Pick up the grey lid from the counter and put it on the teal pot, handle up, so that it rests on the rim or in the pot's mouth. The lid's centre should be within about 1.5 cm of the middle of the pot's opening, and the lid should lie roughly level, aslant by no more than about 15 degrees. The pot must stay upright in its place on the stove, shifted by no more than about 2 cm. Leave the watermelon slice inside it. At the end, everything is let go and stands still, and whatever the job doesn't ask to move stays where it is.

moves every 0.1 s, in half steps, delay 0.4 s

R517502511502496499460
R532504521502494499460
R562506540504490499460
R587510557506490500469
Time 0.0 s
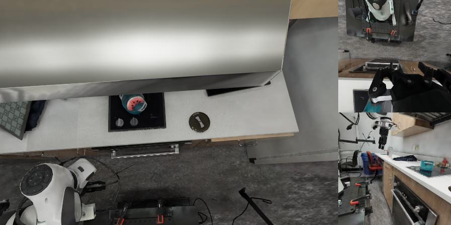C574 R422698227497598481401494486088e465595133

R613512576506488500478
R627514586504488501487
R633514592504488499500
R634512596504486499500
R634510600504486499500
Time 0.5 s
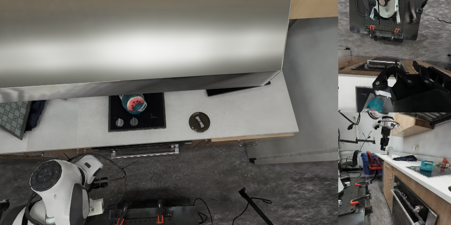C574 R430699232497599484402495483053e465595134

R632510603504486499500
R632510603504486499500
R633510605503486497500
R635512604503486497500
R635512604501486497500
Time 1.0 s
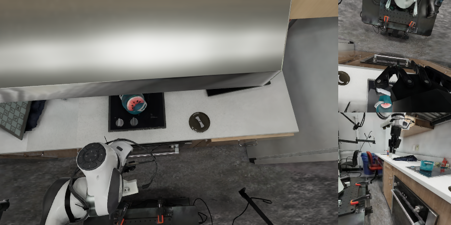C574 R454702247498599487403495477045e466594143

R637512605501486497500
R640512606503486497500
R640512606503486497500
R640514606504486499500
R640514606504486499500
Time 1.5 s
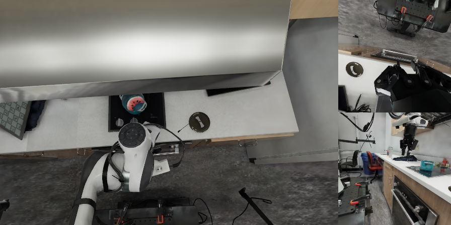C574 R478704263499600490404496471045e468595158

R639516609504486501500
R634526608503486501500
R631534610503486503500
R622546604503486503500
R617556600503486503500
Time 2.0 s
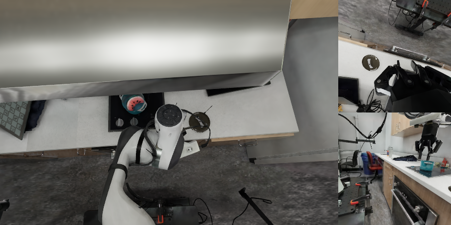C574 R504707279501600493407498464045e472599175

R599560587503486503500
R586562578505488502500
R565556567507488502500
R552548558508486504500
R535534547508486504500
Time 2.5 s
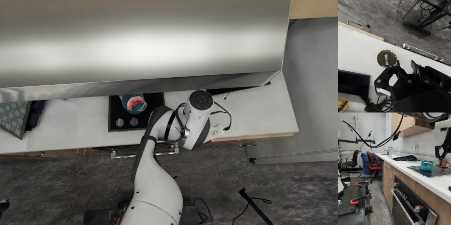C574 R526714294501600495410499457045e479609192

R526522538508486504500
R517508530508490504500
R510500524506494504500
R507494521505496502500
R505494520505496502500
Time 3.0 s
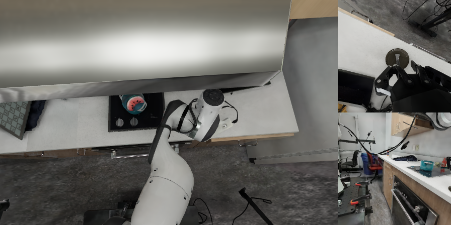C574 R537725301501600497413500451045e484619202

R504496518505498502500
R505496515
R506498513
R505500509
R502500506
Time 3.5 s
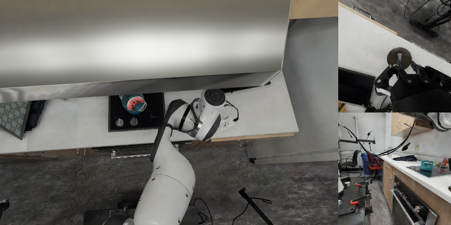C574 R538726303501600498414500449045e485620203

hold
hold
hold
hold
hold
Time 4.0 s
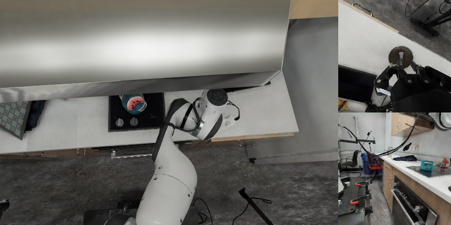C574 R539726305500600500414500449045e486621204

hold
R504514501
R508524504498502501500
R508526504
R511528507
R511526507500504500500
R511524509
R511522507
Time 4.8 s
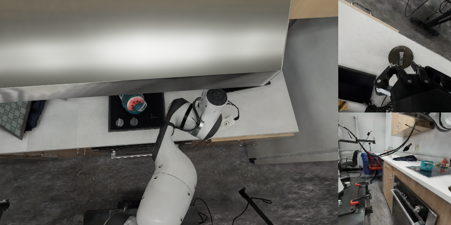C574 R539727305500600500414500449045e486621204

R508520506
R506520504
R503518503
R501514504
R501508504
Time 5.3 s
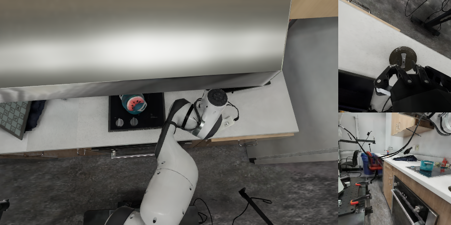C574 R540732306499600499414499450045e487624207

hold
hold
hold
hold
hold
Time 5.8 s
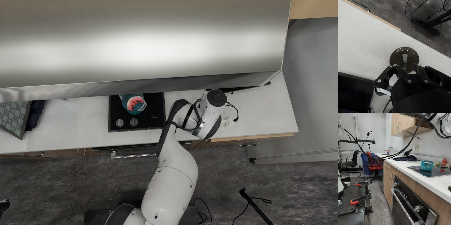C574 R541735306500600499413499450045e488626208

hold
R500500500500502500460
R500500500500502500460
R500500500500502500460
R500500500500502500467
R498500501500502500476
R498500501500502500486
R499500498500502500489
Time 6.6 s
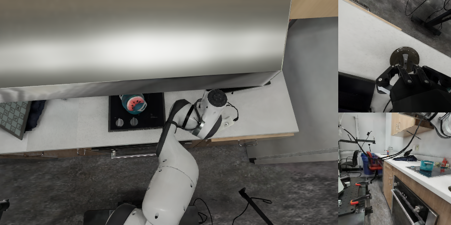C574 R541735306499600500413499450029e488626208

R499500498500502500489
R499500498500500500489
hold
hold
hold
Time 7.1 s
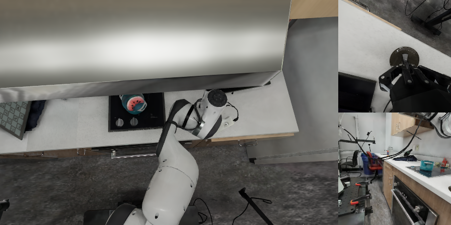C574 R541735306499600500413499451011e488626208

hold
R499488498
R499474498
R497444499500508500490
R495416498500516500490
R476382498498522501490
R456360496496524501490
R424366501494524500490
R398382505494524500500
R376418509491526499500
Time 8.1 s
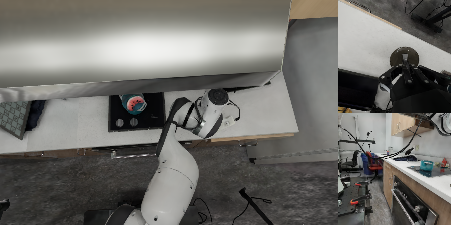C574 R541729308500600502411501455011e487624207

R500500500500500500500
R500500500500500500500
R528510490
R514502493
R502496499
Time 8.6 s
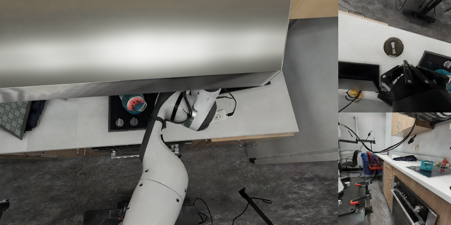C574 R526709314498600504405499468000e482618203

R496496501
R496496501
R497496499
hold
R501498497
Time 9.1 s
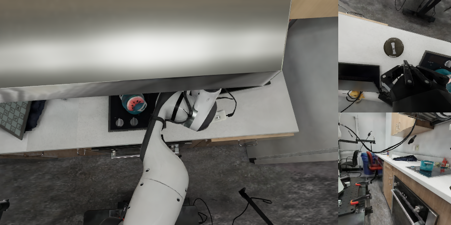C574 R528710313498600504405499470000e482618203

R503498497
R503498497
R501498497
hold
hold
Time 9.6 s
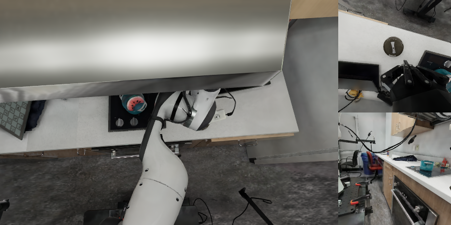C574 R527710313498600504405499468000e482618203

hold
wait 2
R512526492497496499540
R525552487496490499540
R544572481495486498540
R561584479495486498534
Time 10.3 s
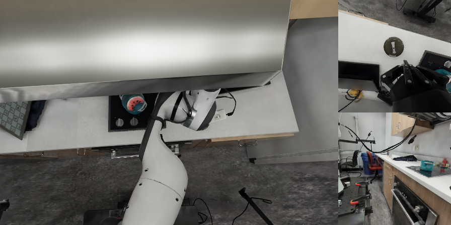C574 R528709313498600504405499468000e482618203

R562578483497488497525
R555574488497488499516
R544564491499488498507
R533558497499488498500
R524548502501490497500
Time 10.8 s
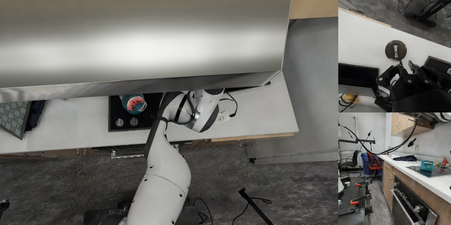C574 R533717310498600501407499462033e484621205

R516542505501494497500
R511538507
R509534508
R506528506
R506528506
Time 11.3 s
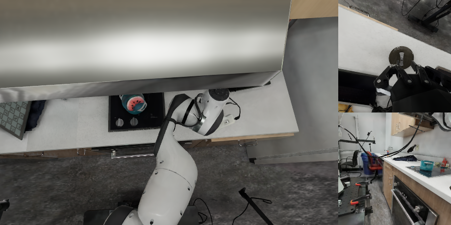C574 R539727308499600499410498456045e487624207

R506528506
R506530504
R506530504
R504526505
R504520505
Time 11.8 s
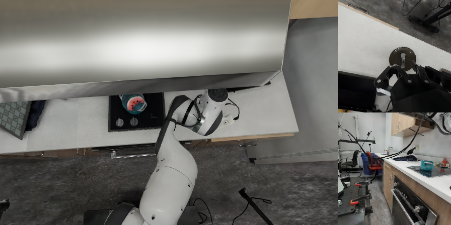C574 R540730308499600498410499456045e487626208

R504516505
R504514505
R504514505
R504514505
R503512503
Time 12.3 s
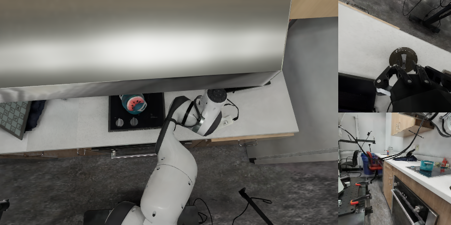C574 R540733308499600498410499456045e487627209

R504510499
R503504497
hold
hold
hold
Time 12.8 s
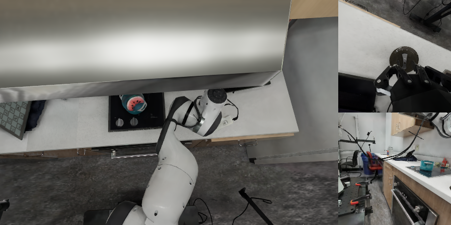C574 R540734309499600500410499456045e488628209

hold
hold
hold
hold
hold
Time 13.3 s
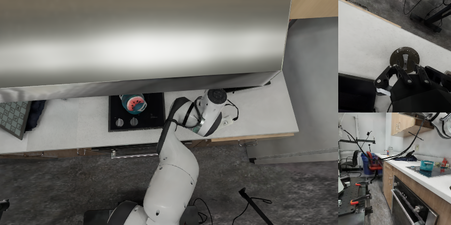C574 R541735309499600500411499455045e489628209

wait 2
R497498499500500500460
R497498499500500500460
R499498498500500500460
R499498498500500500467
R497500499500500500476
R498500501500500500486
R500500500500500500489
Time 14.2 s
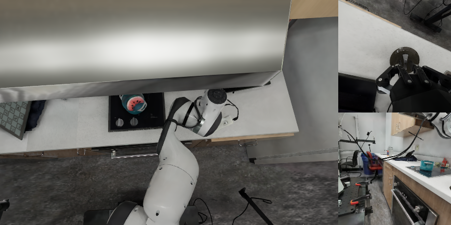C574 R541735309499600500411499455029e488628209

R501500502500500500489
R500500500500500500489
R501500502
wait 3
R501488502
R501476502
R496446501500508500490
R494420502498514501490
R477392501498520501490
R461372503496522501490
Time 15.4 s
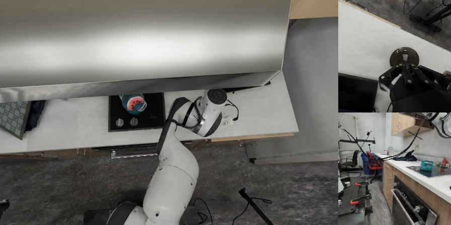C574 R541734308499600500411499455011e488627208

R429378509494524500490
R406392515494524500490
R384426521494526500490
R373456524494526500490
R369482524494526500490
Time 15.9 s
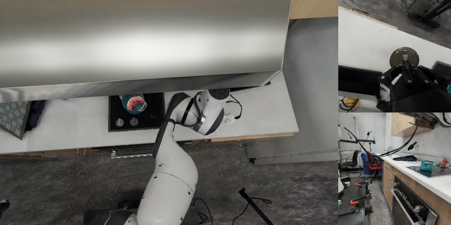C574 R538719310499600502407500463011e486622205

R368496522492526501490
R367502520492526501490
R367502520494526500490
R379502518494526500490
R389502517494526500490
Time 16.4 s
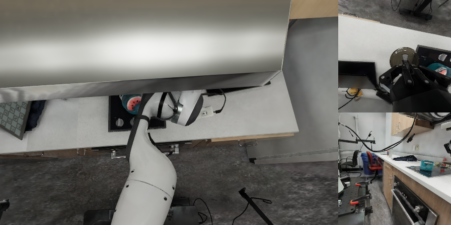C574 R514706317499600503403500476011e477617203

R412502515494526500490
R431502513493526498490
R453502512493526498490
R470502510493526498490
R486502509494520500490
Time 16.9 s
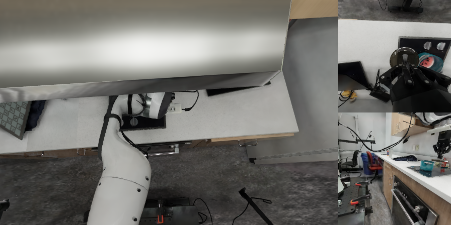C574 R488706322499600502400499490011e470617204

R498502507493512498490
R503504508493508498490
R504504507495506498490
R504506507495504498490
R504506507495504498490
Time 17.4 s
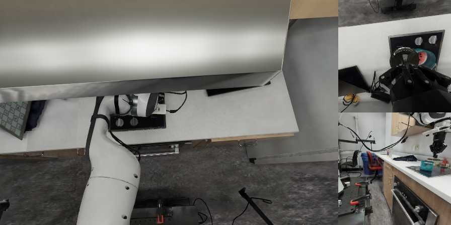C574 R479705323499600502400499503011e466617204

R503504509
R503498509
R501494510
R500494506
R499494503
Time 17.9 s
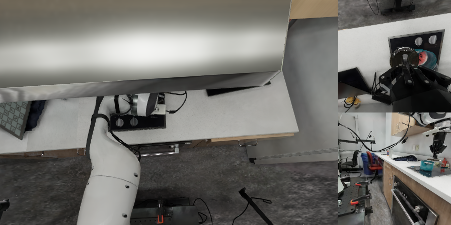C574 R479706322499600500400499506011e466618205

hold
hold
R501500496
R501500496
R501500496
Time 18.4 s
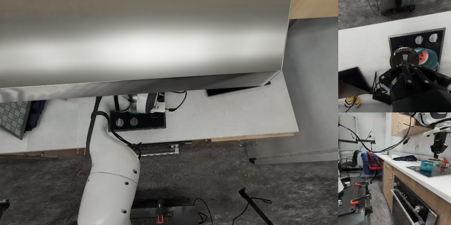C574 R480706324500600500400500506011e466620206

R499500496
R499500496
R499500496
R499500496
R499500496
R490502497
R481504500
R457506504
R437508509
R422514514
R421518516
R434520518
R448518520
R462514524
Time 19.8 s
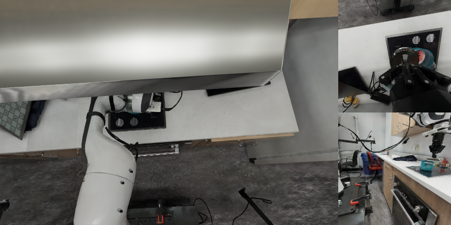C574 R474706324500600499400500506011e464620206

R469512526
R473510526
R475508525
R481506525
R483508525
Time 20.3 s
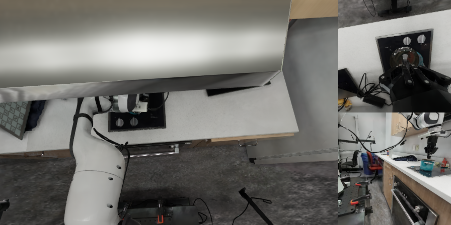C574 R462709324500600498400500506011e460621207

R483510525
R481510524
R483510525
R487508524
R491504524
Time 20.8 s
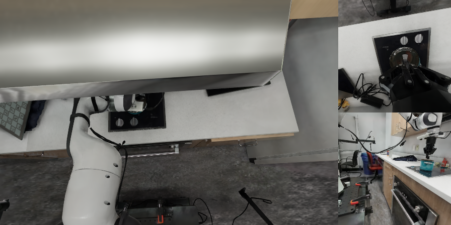C574 R458710325500600498400500506011e459622208

R495504523
R495502523
R495502523
R496504520
R499504515
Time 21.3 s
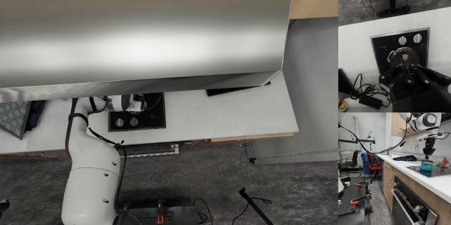C574 R456711325500600498400501506011e459623209

R501504510
R502500506
hold
hold
hold
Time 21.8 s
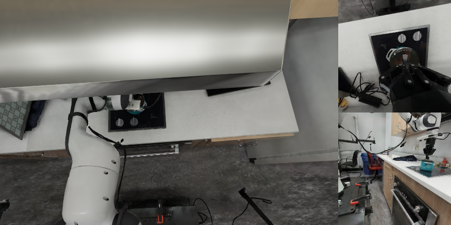C574 R456712328501600499400501506011e458624210

hold
R499500496
R499500496
hold
hold
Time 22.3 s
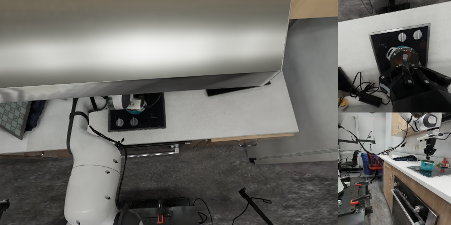C574 R456712329500600500400500506011e459624210

R501500496
R501502496
R501506496
R501508496
R501512496
R501514496
R499516498
R499514498
R499510498
R499508498
R499506498
R499506498
R499506498
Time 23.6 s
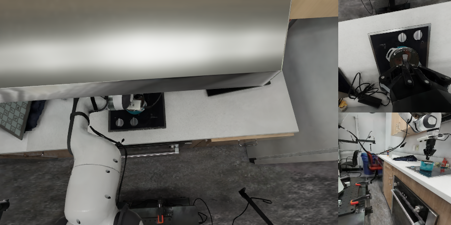C574 R456713328500600499400500506011e459624210

R499504498
hold
hold
hold
R499498498500500500514
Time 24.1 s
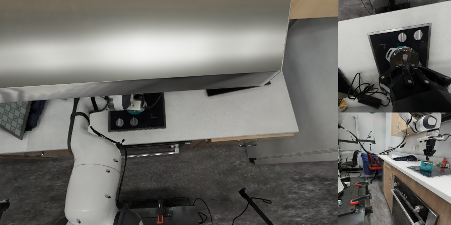C574 R456714328500600500400500506011e459624210

R499496498500500500513
R499494498500500500513
R499492498500500500505
R500484500
R500474500
R499458498500500500521
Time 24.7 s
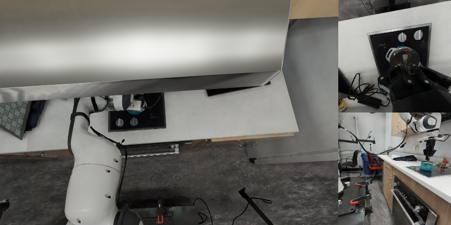C574 R456714328500600500400500506022e459624210

R499442498500500500521
R500428481498500501519
R502420461496500501510
R502434455
R502452455
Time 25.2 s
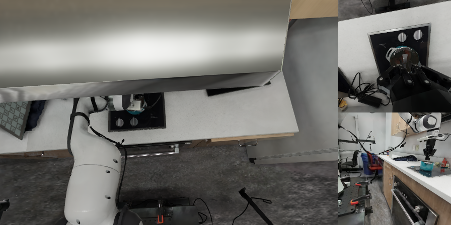C574 R456712329500600500400500506031e459624210

R502470455
R500482458494500500500
R498486458493498498500
R499486466
R499486473
